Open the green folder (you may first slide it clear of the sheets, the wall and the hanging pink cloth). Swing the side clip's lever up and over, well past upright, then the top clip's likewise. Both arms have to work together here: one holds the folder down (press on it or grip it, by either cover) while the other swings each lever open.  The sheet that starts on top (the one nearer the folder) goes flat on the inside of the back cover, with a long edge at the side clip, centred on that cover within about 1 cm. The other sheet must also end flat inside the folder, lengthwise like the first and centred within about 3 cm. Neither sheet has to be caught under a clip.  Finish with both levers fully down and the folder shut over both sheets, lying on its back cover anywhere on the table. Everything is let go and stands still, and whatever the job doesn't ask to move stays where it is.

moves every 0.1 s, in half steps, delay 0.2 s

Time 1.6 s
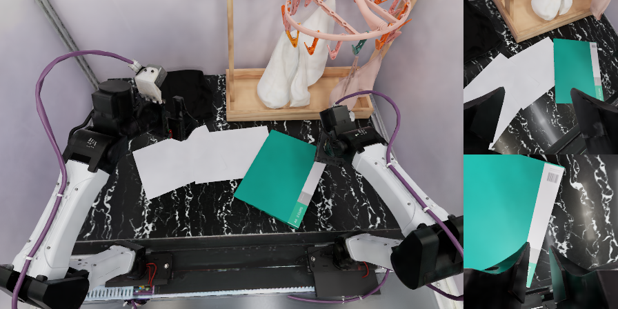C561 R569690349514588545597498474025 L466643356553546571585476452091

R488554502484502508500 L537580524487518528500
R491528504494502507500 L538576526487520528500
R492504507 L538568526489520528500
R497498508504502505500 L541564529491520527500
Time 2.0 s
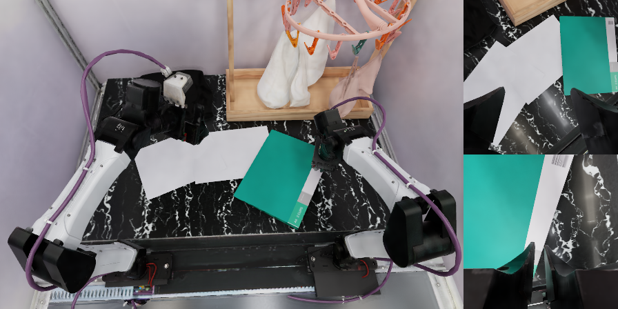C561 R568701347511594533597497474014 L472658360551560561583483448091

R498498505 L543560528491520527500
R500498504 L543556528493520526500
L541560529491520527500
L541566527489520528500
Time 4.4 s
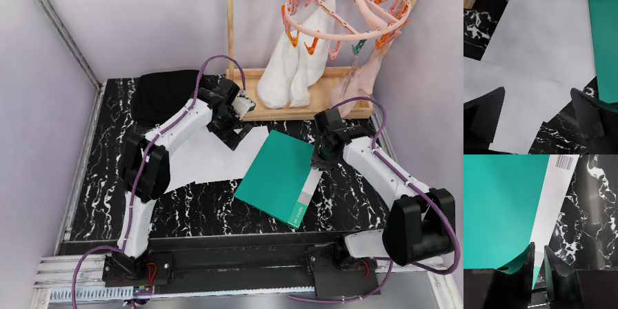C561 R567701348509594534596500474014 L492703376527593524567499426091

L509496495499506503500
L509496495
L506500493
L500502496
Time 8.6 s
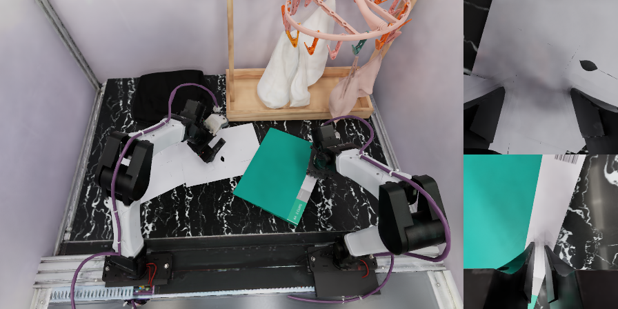C561 R568718350509592538596502473014 L472722376535589529565499424091

R501530487490498497500 L430528459484494515500
R501530487490498497500 L430528459484494515500
R501528487490498497500 L431528460487494516500
R501528487490498497500 L435528459487494516500
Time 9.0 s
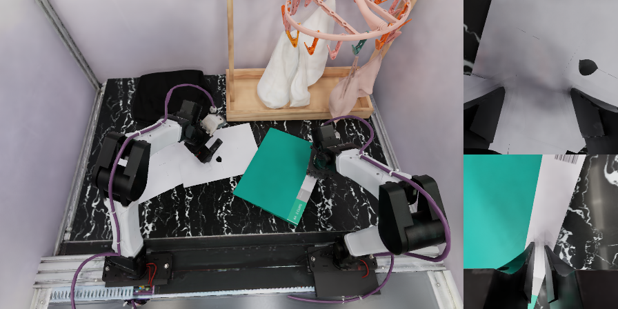C561 R568718350509592538596502473014 L470722376535589529565499424091

R503530486490498497500 L439528459485494517500
R503528486490498497500 L442528460485492517500
R501528487490498497500 L444528460484492515500
R501528487490498497500 L444528460484492515500
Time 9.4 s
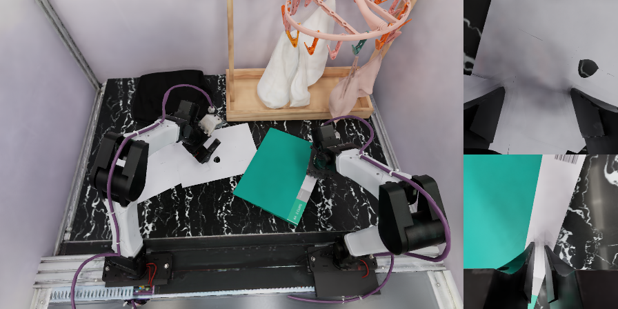C561 R568718350509592538596502473014 L468722376535589529565500424091

R501528487490498497500 L447526463484494515500
R501528487490498497500 L456526465486494514500
R501528487490498497500 L465526466486496514500
R501528487490498497500 L468526467486496514500
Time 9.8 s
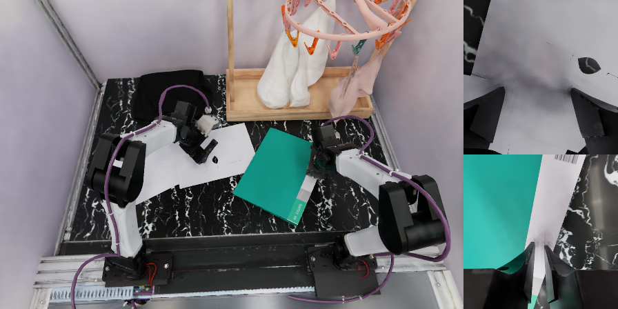C561 R568718350509592538596502473014 L465722375534590529566500425091

R501528487490498497500 L468526467486496514500
R503528486490498497500 L469526469488496513500
R503528486490498497500 L469526469488496513500
R501528487490498497500 L471524469487496511500
R501528487490500497500 L471524470487496511500
R501528487490500497500 L473524470487496511500
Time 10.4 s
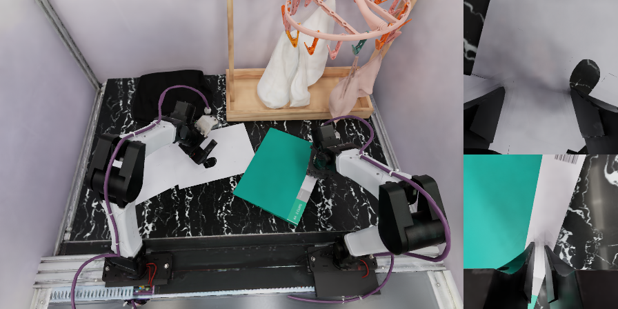C561 R568718350509592538596502473014 L465722375533590529566500425091

R503528486490498497500 L474524472487498511500
R503528486490498497500 L474524472487496511500
R503528486490498497500 L474524472487496511500
R501528487490498497500 L474524472487498511500
R501528487490498497500 L474524472487498511500
R501528487490500497500 L474524472487496511500
R501528487490498497500 L474524472487498511500
R503528486490498497500 L474524472487498511500
R503528486490498497500 L474524472487498511500
R500500500500500500500 L500500500500500500500
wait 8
L497482499
L499462498
L499436496
L502414493
L513392499505502496500
L529370514515502488500
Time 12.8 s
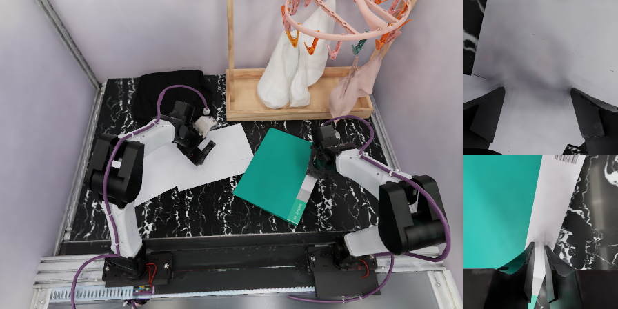C561 R568718350509592538596502473014 L461722372528593525567499426091

L541382527519504484500
L544406530521504481500
L543434528519504482500
L543450528517504483500
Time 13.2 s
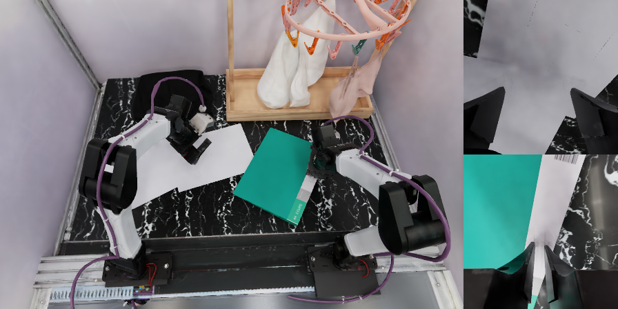C561 R568718350509592538596502473014 L458713369524595522568500427091

L545450532519504482500
L545450534518504480500
L544450535518504480500
L541454533517504483500
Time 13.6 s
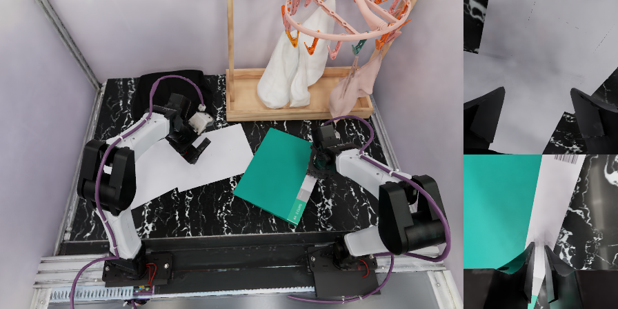C561 R568718350509592538596502473014 L458712368523595522568500427091

L533470524514504486500
L523488510505502492500
L513504499
L503510497
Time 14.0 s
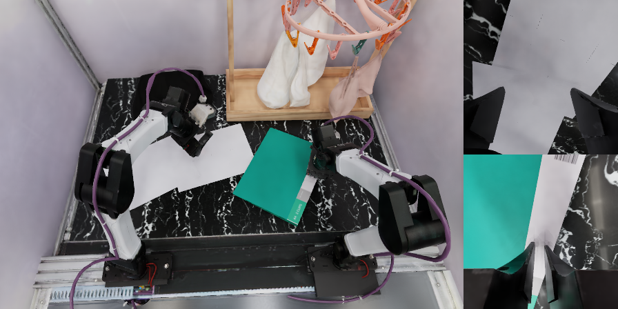C561 R568718350509592538596502473014 L462705373530591529567501426091

L499510496
L497510497
L495510498
L495510498
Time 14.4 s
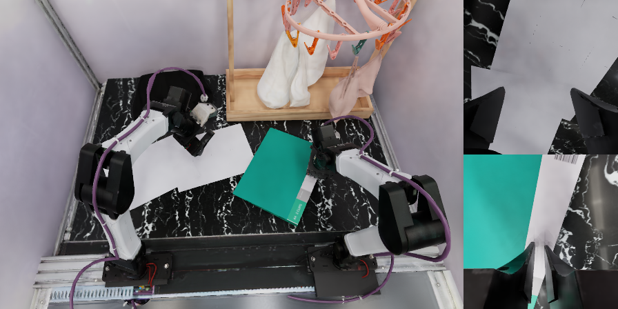C561 R568718350509592538596502473014 L464704373532590529567500426091

L495510498
L496510500
L497510499
L497510499
L497510499
L497508499
L497506499
L497502499
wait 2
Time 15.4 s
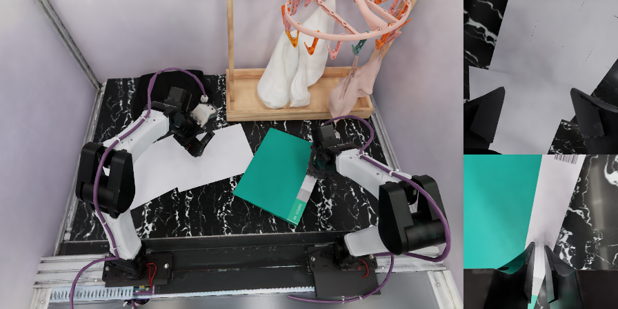C561 R568718350509592538596502473014 L464705373532590528567500426091

L520506479498510505486
L542512460495520510486
L547514456495524510489
L555518442492530514484
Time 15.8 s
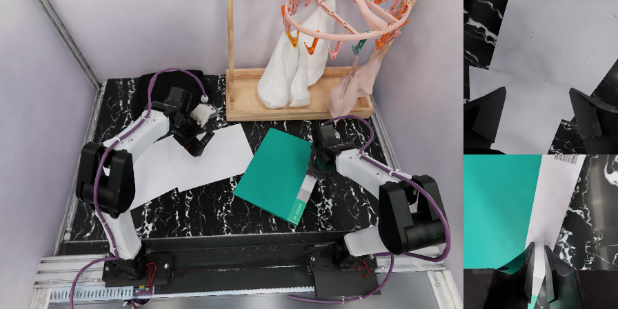C561 R568718350509592538596502473014 L464706372532591528566500425083

L550524435489530515485
L532526440487524516489
L538530433485528517484
L544528431486530518485
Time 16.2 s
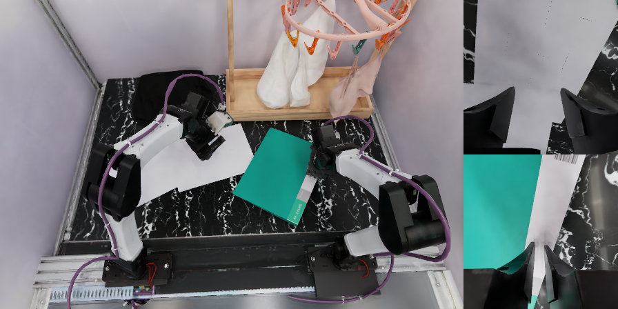C561 R568718350509592538596502473014 L475706366532592523555502417063

L535524441489526517489
L540526442489528517484
L538526449491526514485
L524520463492520512489
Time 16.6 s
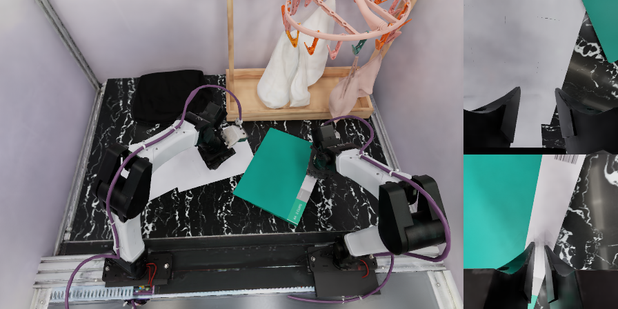C561 R568718350509592538596502473014 L483710358528595514543501410046

L517530472494514511500
L508532482497510508500
L506536487498508505500
L503538490500508504500
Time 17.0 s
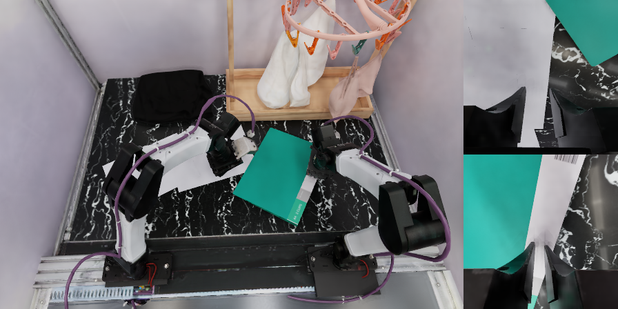C561 R568718350509592538596502473014 L488715352524597508534499406034

L501538491499506503500
L496536491
L495528493
L495526493
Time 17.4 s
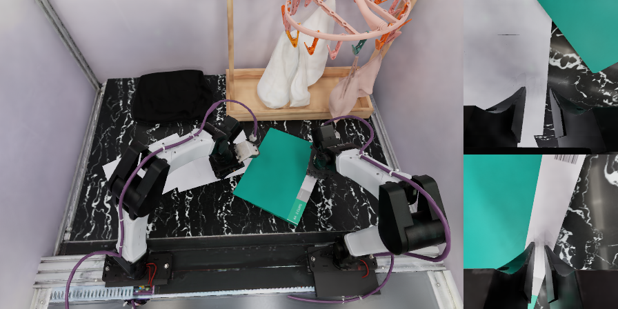C561 R568718350509592538596502473014 L489719351524597508533499406034

L495526493
L495528493
L495532491
L495526491
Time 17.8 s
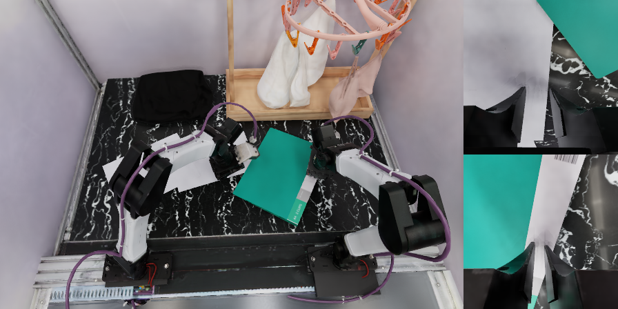C561 R568718350509592538596502473014 L489721352524597508533500405034

L495518491
L494514490
L494514490
L492514490
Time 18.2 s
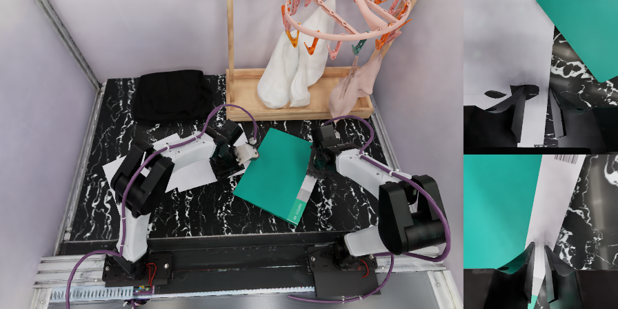C561 R568718350509592538596502473014 L489723352524597508533500405034

L492514490
L494514490
L495514491
L493514492
L494514490
L494514490
L495514491
L492514490
L492514490497504503467
L494514490497504503467
L493514492499502503476
L489514504501500504493
L489514504501500504493
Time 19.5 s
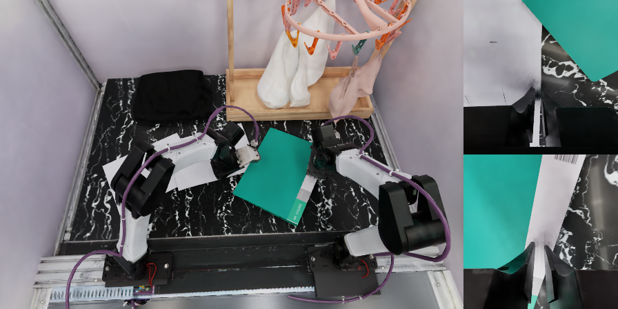C561 R568718350509592538596502473014 L490723350524597506531498405008

L489514504501500504493
L489490504
L489468504
L489468504
L489468504
L489470504
L491470504
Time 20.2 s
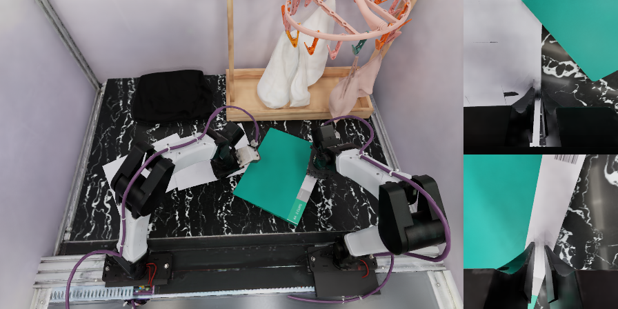C561 R568718350509592538596502473014 L490723350524597506530498405008

L491470504
L491470504
L491472504
L494478500
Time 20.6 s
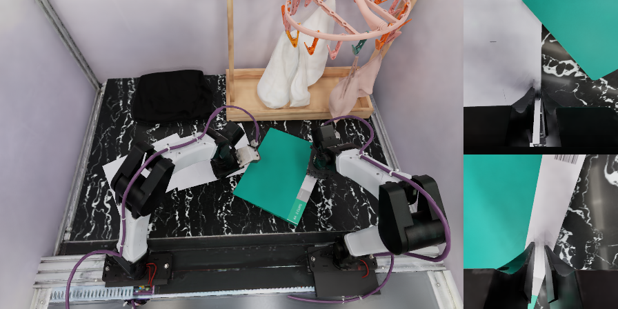C561 R568718350509592538596502473014 L490723350524597506529499404008

L494482500
L497484503
L497490503
L499496503
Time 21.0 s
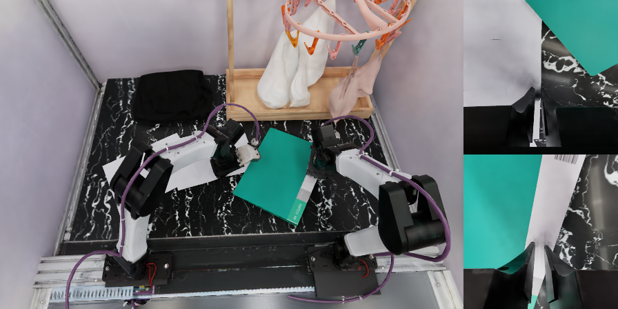C561 R568718350509592538596502473014 L490720350523597506530499404008

hold
hold
hold
hold
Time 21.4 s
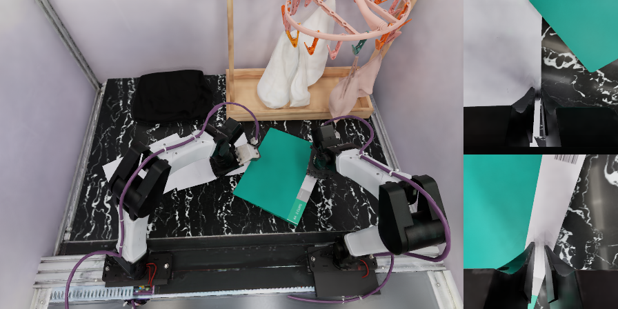C561 R568718350509592538596502473014 L489719350523597506530499405008

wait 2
L491504493
L481504484
L459506467500504500493
L441508452500506500493
L429510444500510500493
L428512442499512498493
L454514460499512498493
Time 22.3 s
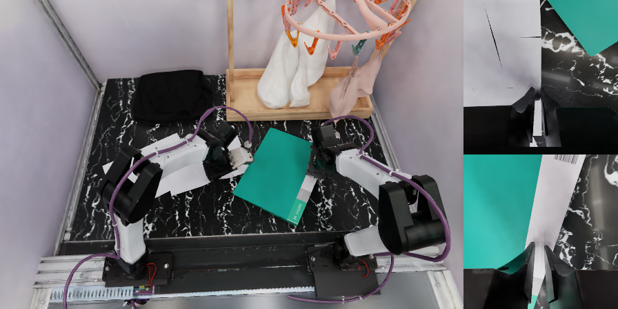C561 R568718350509592538596502473014 L482719345522597506530499405008

L459518462499512498493
L467520466499512498493
L472522466499512496493
L478518472500510496493
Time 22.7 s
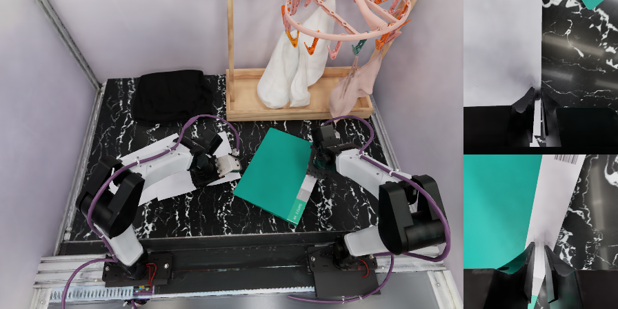C561 R567718350509592538596502473014 L473719339521597506528500404008

L486516480502510493493
L493516483500508494493
L501518487500508494493
L510516494500506494493
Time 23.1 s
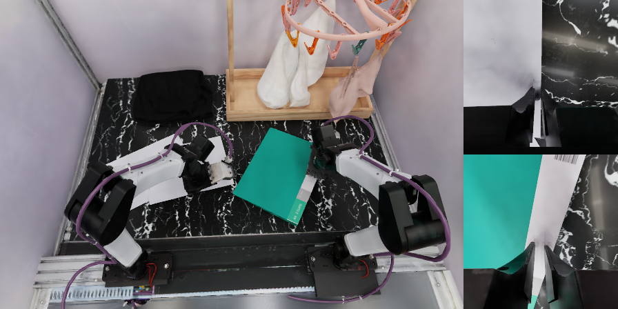C561 R567718350509592538596502473014 L467720335521598506525500403008

L512516493500506494514
L512516493498506494513
L512514493498506494512
L512514491498506494500
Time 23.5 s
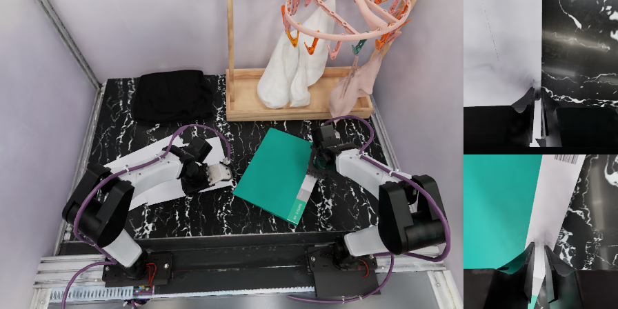C561 R567718350509592538596502473014 L466721335521598506525501403014

L512514491498506494500
L512512491498504494500
L510510494496504495500
L507484497
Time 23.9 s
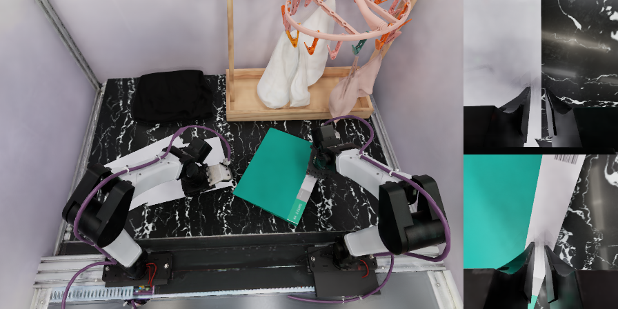C561 R567718350509592538596502473014 L466722335521597506524501403020

L506462498
L501464497
L503464501
L501474502
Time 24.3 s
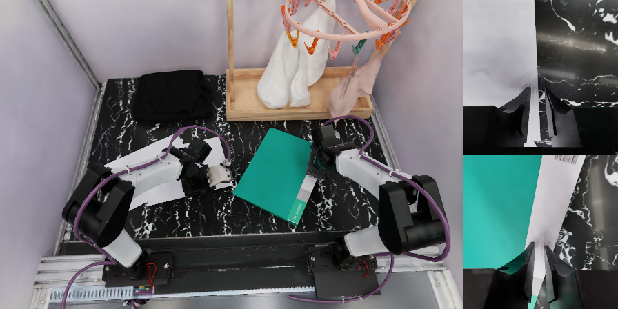C561 R567718350509592538596502473014 L467721334523597504522499403020

L500480500
L500482500
L501482502
L501484504
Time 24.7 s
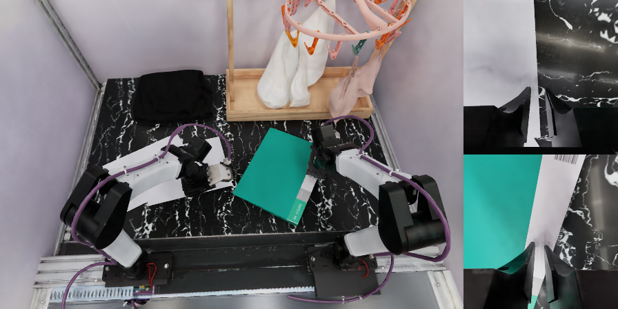C561 R567718350509592538596502473014 L467719334524597504522499402020

L501490502
L499496498
L499500498
hold
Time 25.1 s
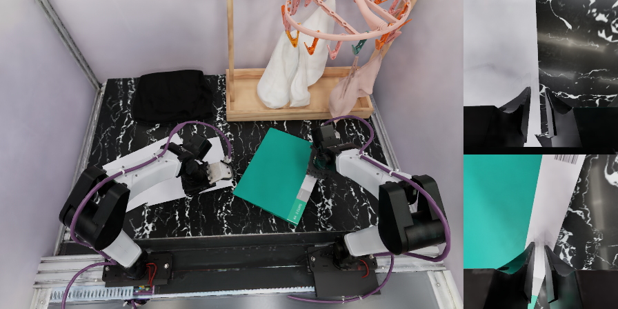C561 R567718350509592538596502473014 L468717334524597504522499402020

hold
hold
R500466500 L506460498499492496500
R500430500 L511418496497486493500
R519392499502500499500 L530398488494468479512
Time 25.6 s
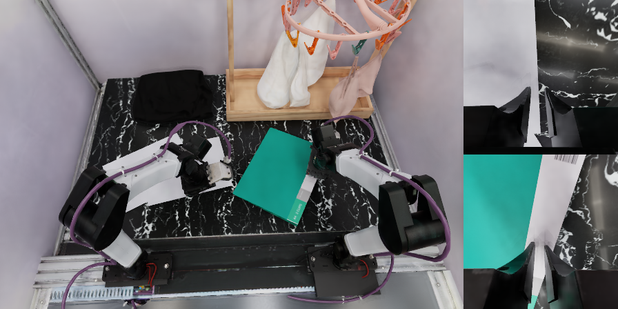C561 R567718350509592538596502473014 L467717334523597504522498403020

R532354511513500499500 L543396479487452466512
R550340519527500498509 L555426459476434454521
R562348515534500493509 L564448449464424447513
R570370503539498489516 L574458452462414442521
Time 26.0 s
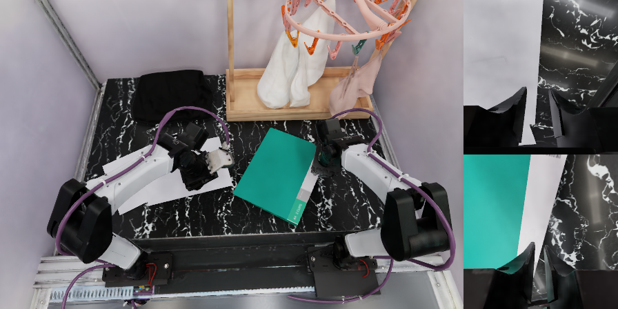C561 R571708348511593535596500471014 L472702335533594509534497406033

R574382501542496486510 L580462456463410437513
R578382508549496483516 L586460462466408434521
R579384510551496482510 L595454469469408431513
R579388510550496480516 L600448476470408428521
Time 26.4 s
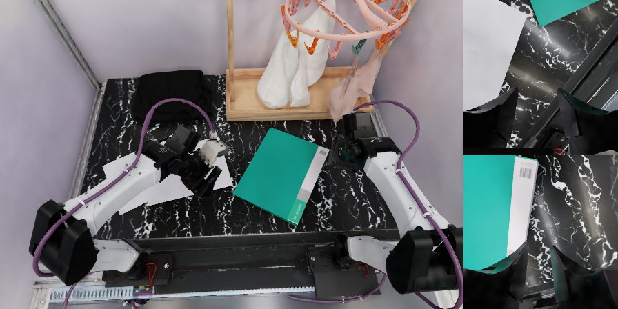C561 R582692347515586548595501468032 L479695327551585514564473428057

R577390511552494480510 L599444485470406428513
R550416517541492484507 L598452494472406429521
R523438521532490488500 L595458502473406431512
R503456525522488491500 L595482506475412430509
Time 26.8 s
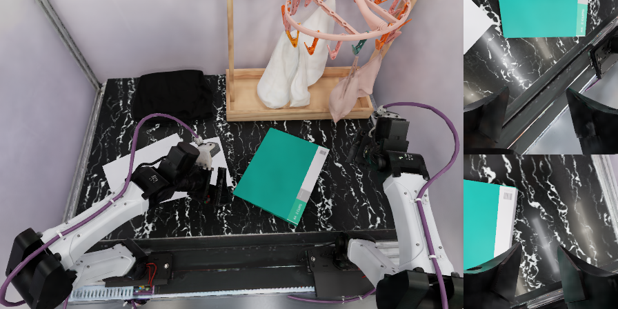C561 R595680345523575562594500465049 L491688319567570526574445461081

R497466525517490495500 L594496511476416432500
R499466524517492495500 L595514517479422431500
R501464523518494497500 L597520518482428432500
R502466521517496495500 L598526520485430429500
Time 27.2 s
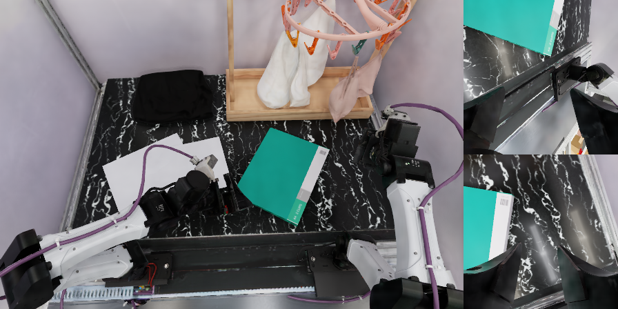C561 R596677345523572566595499467049 L504689312571557541565424494091

R501470514514498497500 L596520516488432425500
R502476510512500498500 L594508515491432422500
R502484506506502500500 L591498514491434417500
R501490502 L561474524497446431500
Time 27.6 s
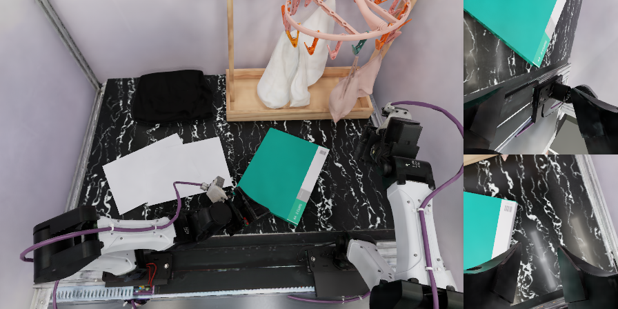C561 R596675348523568570595500470049 L518702308570549553548414517091

R500496500 L532452533500458444500
L515428537503470454500
L510432531505478464500
L504454522503484475500
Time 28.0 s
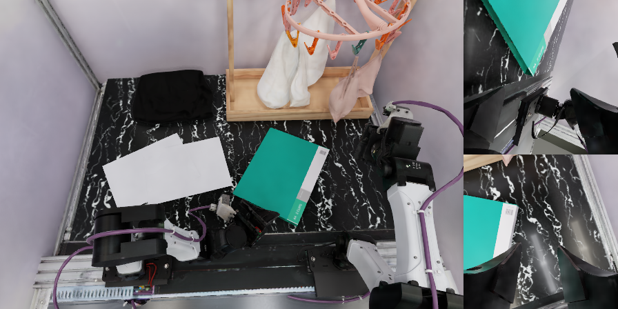C561 R596674348523566572595500470049 L527707307567538564527407527091

L500466517504488483500
L501474513504490488500
L501484508503494492500
L501492504
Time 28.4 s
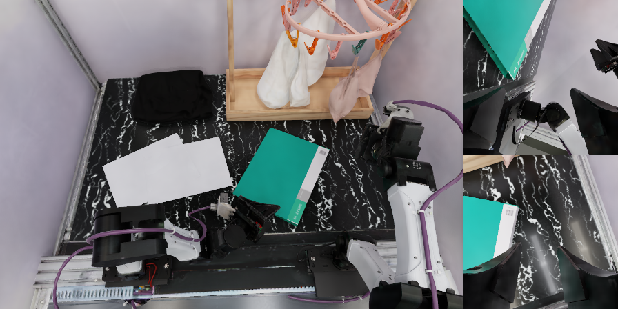C561 R596673349523565572595500470049 L527702310566530569515405527091

R499504498
R499504498 L502504495
L502508495
L500510496
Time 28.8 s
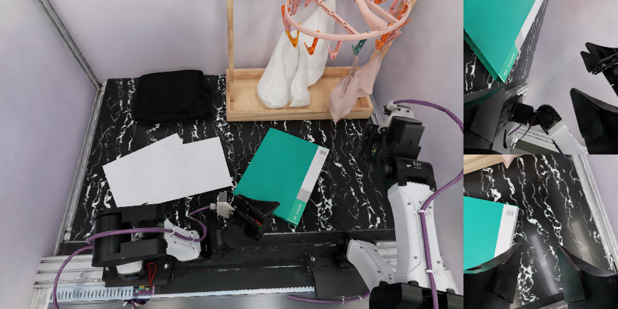C561 R596673349523566572595500469049 L528699311565526571510404526091

L500510496
L499510496
L499510496
L499510498
L499510498
L508528499
L517544500
L518540502
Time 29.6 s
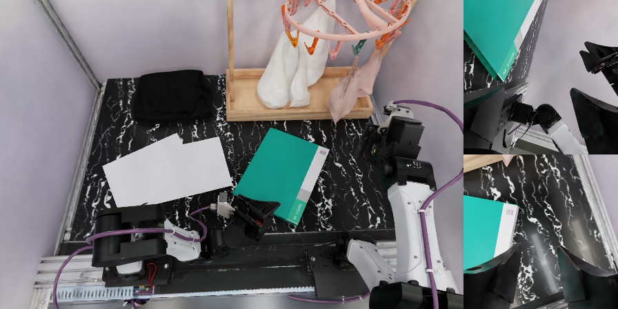C561 R596673348523566571595500469049 L528699311565526571510404526091

L520526501
L522504502500500489500
L525500503501498487500
L520504503501498491500
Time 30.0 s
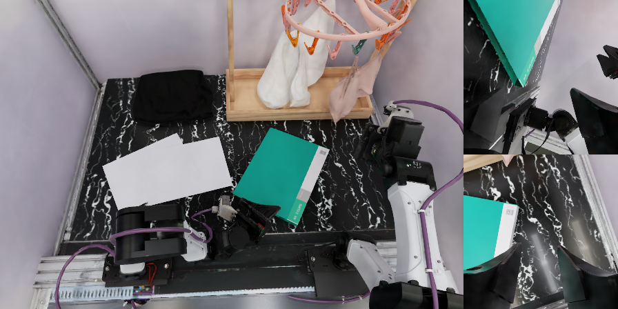C561 R596673348523566571595500469049 L529709311563531571516405527091

L517500504501498491500
L515494511501498491500
L515490516500498489500
L514494518501498491500
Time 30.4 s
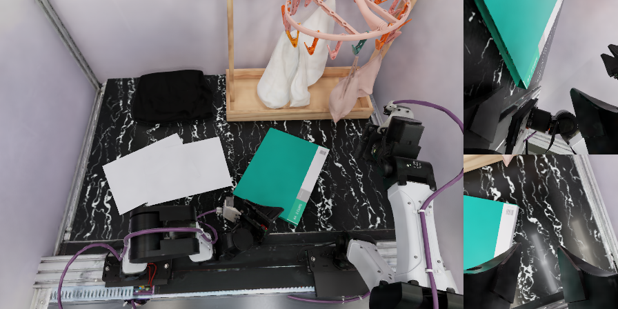C561 R596673348523566571595500469049 L532711311564531570516405527091

L512496521502498493500
L511494517502498493500
L506498515
L499500513
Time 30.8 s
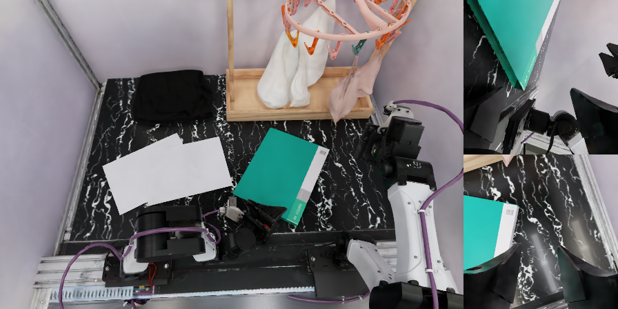C561 R596673348523566571595500469049 L535711311565529570513404526091

L496500512
L496500512
L496502512
L496502512
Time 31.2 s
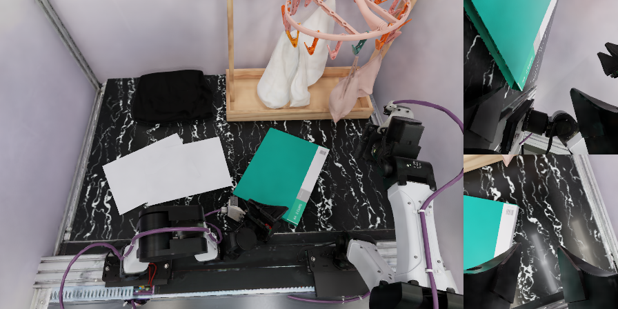C561 R596673348523566571595500469049 L535711311565527571512404526091

L497502508
L497502503
hold
L497504499
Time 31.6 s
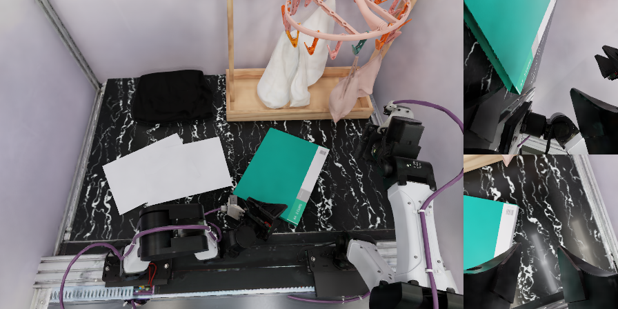C561 R596673348523566571595500469049 L535711313565527571511404526091

L497504499
L499504498
L497504499
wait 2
L497504499
hold
L508504505
L518506512
L527506520
L535506523
L525508516
L521510511
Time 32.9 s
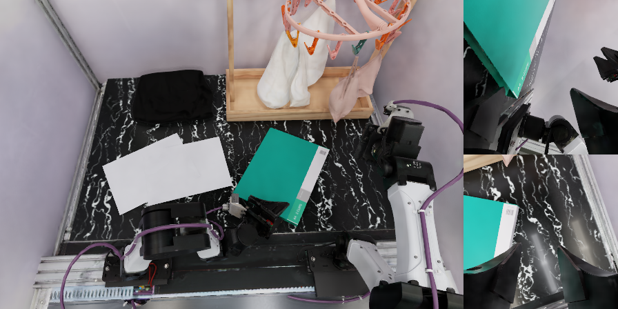C561 R596673348523566571595500469049 L537710315565526572510404526090

L518512508
L521512509
L518512508
L510512505
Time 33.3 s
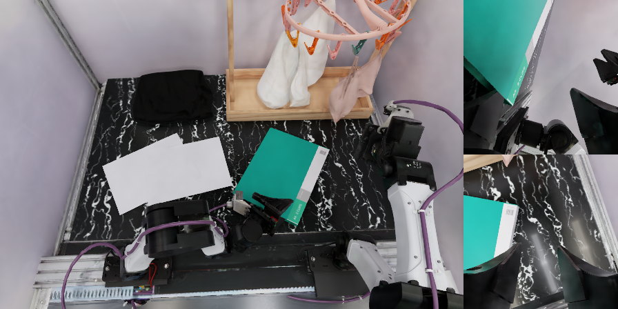C561 R596673348523566571595500469049 L540710317565525572509404526090

L505512502
L504510499502500506483
L502508495508500505483
L502506493513502506468
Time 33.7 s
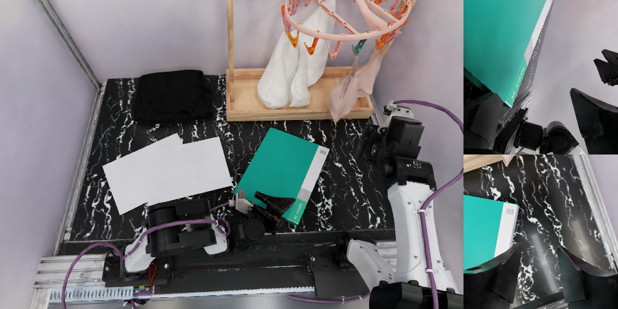C561 R596673348523566571595500469049 L542710318565525572509404526089

L503492492518502502480
L502484495521500498468
L502476495524500495480
L500470494526500494468
